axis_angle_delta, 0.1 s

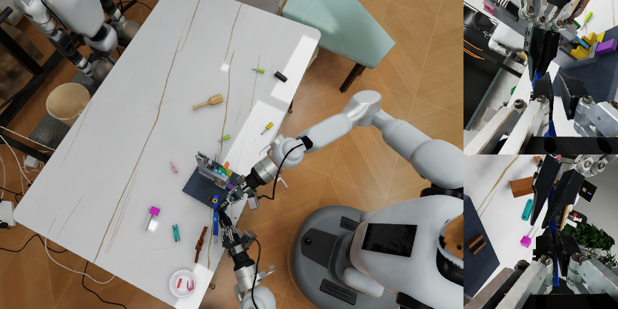R 550 109 121, 47 80 -38, -4 44 90, 8. L 531 110 107, 74 -66 -11, -43 -35 -83, 14. Camera 450 205 1100, 13 -28 -95, -91 -41 0

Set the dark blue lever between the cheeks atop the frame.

right position: -1.6 0.2 -1.6; rotation: -0.27 0.56 0.79 1.7; gripper: 0.0
left position: 0.6 0.6 0.6; rotation: 0.01 -0.68 0.74 1.4; gripper: 1.5
